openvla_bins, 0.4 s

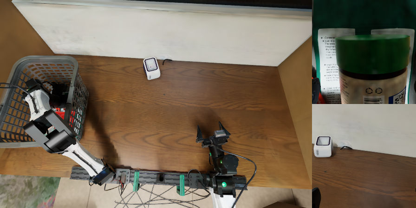R 248 103 738, -13 -89 44, 99 -16 -4, 97. L -497 -2 885, 6 12 99, 100 -4 -5, 97. Camera 908, 2 -40 -92

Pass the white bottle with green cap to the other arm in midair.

128 128 128 128 128 128 255 129 129 133 128 129 128 254
